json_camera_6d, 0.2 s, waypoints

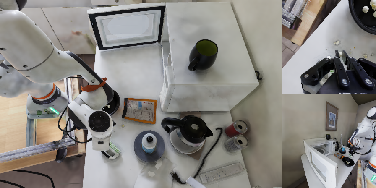R -183 196 904, -15 31 94, 72 -62 32, 15. Camera 960, 0 -46 -89
{"arm": {"position": [-0.183, 0.196, 0.904], "rotation": [-0.680, -0.721, 0.135, 0.719, -0.618, 0.319], "gripper": 0.015}}

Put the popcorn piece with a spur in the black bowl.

{"arm": {"position": [-0.185, 0.191, 0.901], "rotation": [-0.677, -0.724, 0.136, 0.722, -0.616, 0.315], "gripper": 0.012}}
